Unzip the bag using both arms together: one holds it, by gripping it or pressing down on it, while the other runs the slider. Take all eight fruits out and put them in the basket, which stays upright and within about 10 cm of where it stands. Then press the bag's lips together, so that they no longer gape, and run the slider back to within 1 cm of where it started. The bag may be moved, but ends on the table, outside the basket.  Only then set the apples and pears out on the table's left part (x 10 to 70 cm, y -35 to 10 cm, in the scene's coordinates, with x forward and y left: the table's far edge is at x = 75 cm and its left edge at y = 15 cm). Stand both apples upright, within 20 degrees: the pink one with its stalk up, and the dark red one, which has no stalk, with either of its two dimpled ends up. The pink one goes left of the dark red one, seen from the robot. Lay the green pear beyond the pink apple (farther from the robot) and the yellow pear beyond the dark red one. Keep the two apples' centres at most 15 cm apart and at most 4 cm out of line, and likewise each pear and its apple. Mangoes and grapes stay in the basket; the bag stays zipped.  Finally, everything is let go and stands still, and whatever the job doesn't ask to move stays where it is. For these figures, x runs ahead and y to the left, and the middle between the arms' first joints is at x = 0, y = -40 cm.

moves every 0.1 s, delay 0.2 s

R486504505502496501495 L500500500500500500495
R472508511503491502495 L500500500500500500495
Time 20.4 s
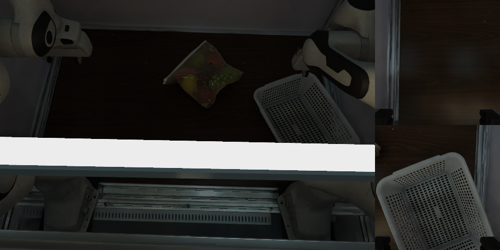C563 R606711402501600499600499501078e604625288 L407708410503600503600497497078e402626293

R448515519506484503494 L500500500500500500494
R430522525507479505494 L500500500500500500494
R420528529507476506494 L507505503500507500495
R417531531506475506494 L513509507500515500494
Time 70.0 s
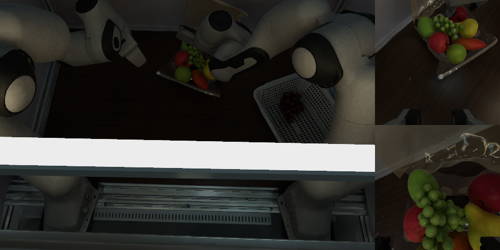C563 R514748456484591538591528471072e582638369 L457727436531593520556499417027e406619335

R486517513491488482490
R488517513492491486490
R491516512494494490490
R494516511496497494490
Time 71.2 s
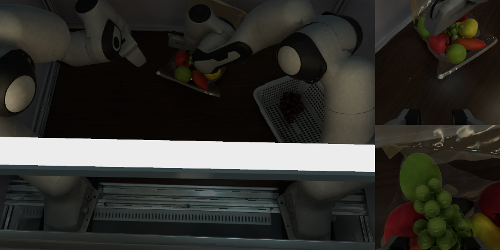C563 R510760461498597525598506483044e578648377 L457727436531593520556499417027e406619335

R500500504
R501499503
R501499503
R501500502
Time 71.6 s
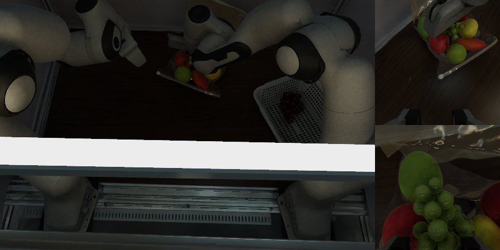C563 R510760462498597525598507483044e577649377 L457727436531593520556499417027e406619335

R501500502
hold
hold
hold
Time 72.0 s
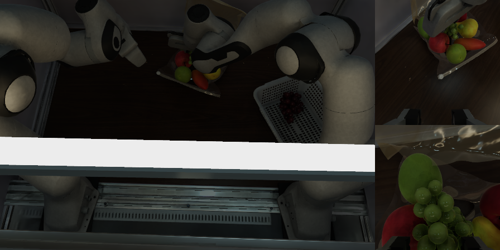C563 R510760462500597526598505483044e577649378 L457727436531593520556499417027e406619335

hold
hold
R500500499500501501495
R500500499500501501495
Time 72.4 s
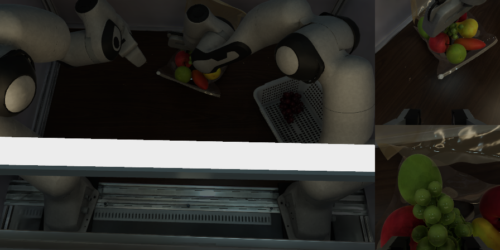C563 R510760462500597526599505483044e577649378 L457727436531593520556499417027e406619335

R500500499500501501490
R500500499500501500490
R500500499500500500495
R500500499500500500490
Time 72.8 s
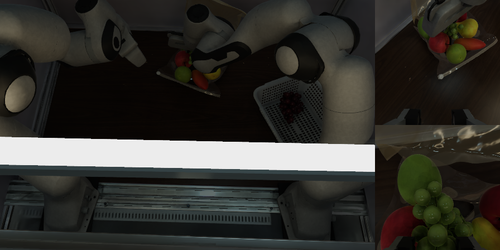C563 R510760462500597526598505482031e577649378 L457727436531593520556499417027e406619335

R500500499500500500495
R500500499500500500495
R500500499500500500495
R500500499500500500505
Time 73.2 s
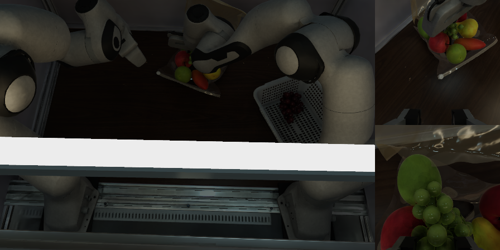C563 R510760462500597526598505482031e577649377 L457727436531593520556499417027e406619335

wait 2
R498488499
R495476499
R496463495
R498452492
R511439479
R523431466
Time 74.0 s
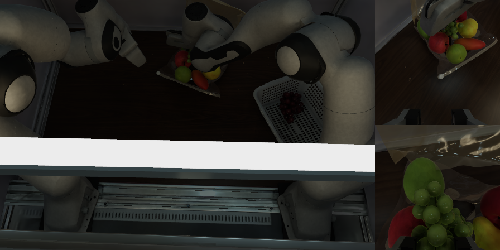C563 R508754462500596527598505483031e578646375 L457727436531593520556499417027e406619335

R543433453
R560438444
R576453439
R586465437
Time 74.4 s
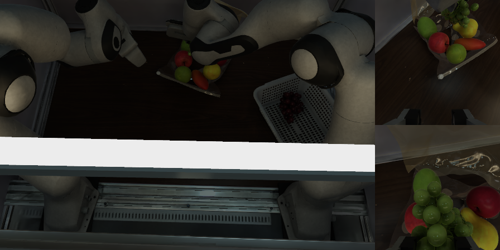C563 R512736455499596528598506482031e583635363 L457727436531593520556499417027e406619335

R592476440
R594481443499499500500
R596487451496501499500
R598489457494502498500
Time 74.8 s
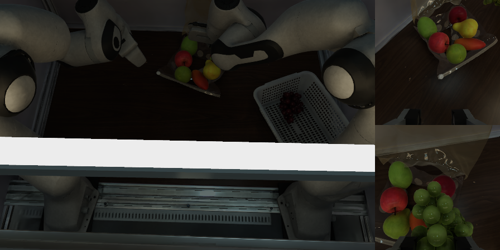C563 R534728440501597525598503481031e592624344 L457727436531593520556499417027e406619335

R598492464493503498500
R597494467491503497500
R596495469488505497500
R593496469485506496500
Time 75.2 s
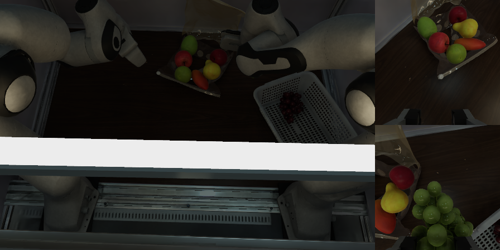C563 R562726430506598517597498478031e598619328 L457727436531593520556499417027e406619335

R591496470482507496500
R589497471480508496500
R579514474481507497500
R569532478483506497500
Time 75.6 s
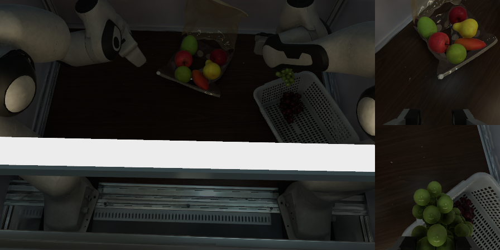C563 R590726422513599499595487471031e602618321 L457727436531593520556499417027e406619335

R548545484487504498500
R530555488490502499500
R515554494493500500500
R507550498497499501500
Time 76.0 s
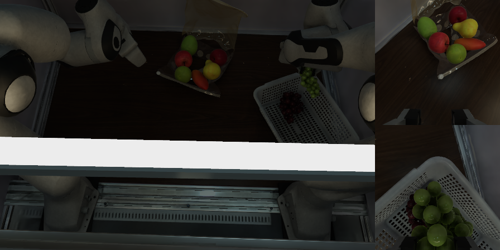C563 R608735416515597484592480466031e604619326 L457727436531593520556499417027e406619335

R504546499
R503544500
R504538499
R504534499
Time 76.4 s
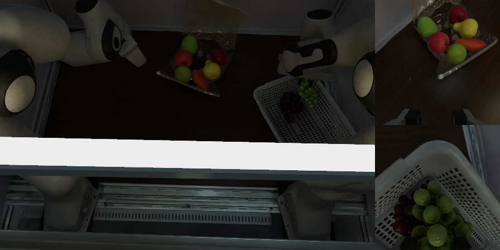C563 R609749416515597481592479468031e604620337 L457727436531593520556499417027e406619335

R504527499
R504524498
R503523497
R502523496
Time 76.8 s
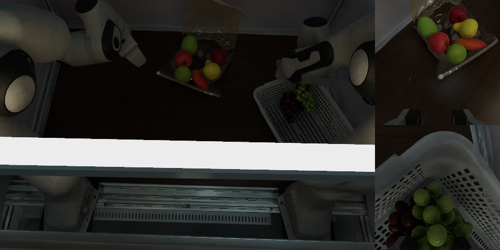C563 R609754417516597482592479468031e605621342 L457727436531593520556499417027e406619335

R502523495
R501523495
R501522495
R501522495
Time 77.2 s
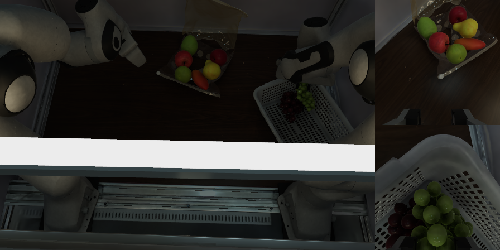C563 R610754417516597483592479468031e605622342 L457727436531593520556499417027e406619335

R501522494
R501522494
R501522494
R501522494
R501522494
R501522494
R501522494
R500500500500500500500
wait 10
R500500499500500500531
R500501499500500500531
R500500499500500500520
hold
R502500499
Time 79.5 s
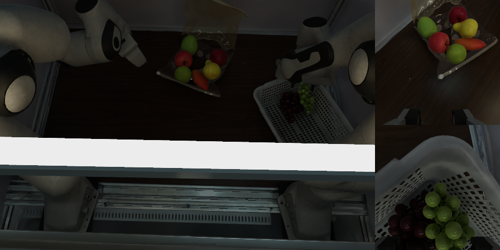C563 R609754417516597483592479468063e605622342 L457727436531593520556499417027e406619335

R502500499
hold
hold
hold
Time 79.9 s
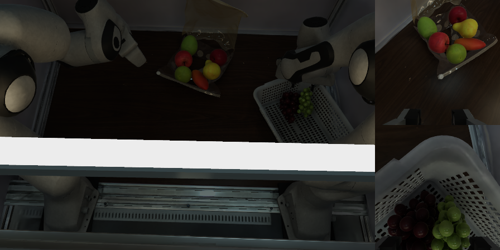C563 R609754417516597483592479468059e605621342 L457727436531593520556499417027e406619335

R498486501
R495472503
R473468509502496501500
R450467514505491503500
R429475516506487505500
R417483516507484506500
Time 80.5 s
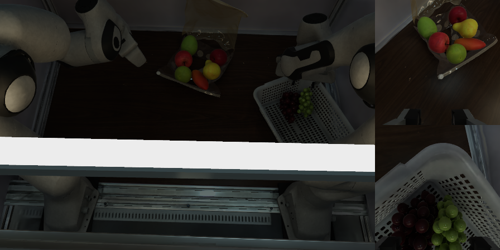C563 R605748420517597485593479470059e603621339 L457727436531593520556499417027e406619335

R413488518508479509500
R413491520511475511500
R415494522511472513500
R416496523511471514500
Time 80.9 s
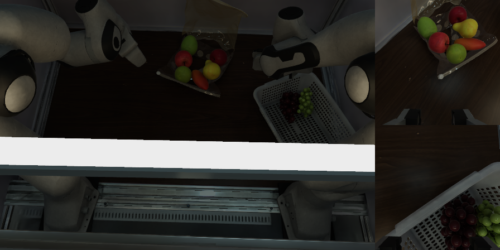C563 R581744425514599497598486488059e600621338 L457727436531593520556499417027e406619335

R415498524510470515500
R414498525509470516500
R414501519508469517500
R414503514507468517500
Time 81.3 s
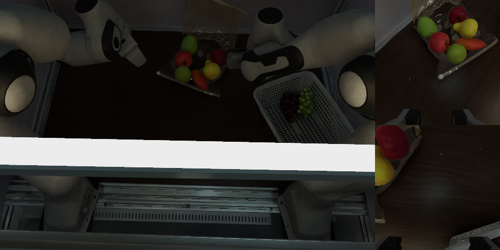C563 R556742430500599512598498517059e596622341 L457727436531593520556499417027e406619335

R436517525506474514500
R457529539504480512500
R478533544503487509500
R489533544501491507500
